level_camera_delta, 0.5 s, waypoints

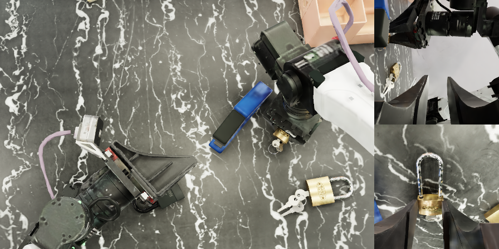R 185 725 172, 24 97 10, 76 -13 -64, 29. L 1 612 96, 74 -1 67, 0 -100 -1, 20. Camera 750, 1 97 24, 100 -1 0

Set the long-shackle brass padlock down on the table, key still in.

R503506493499499498471 L500500500500500500501
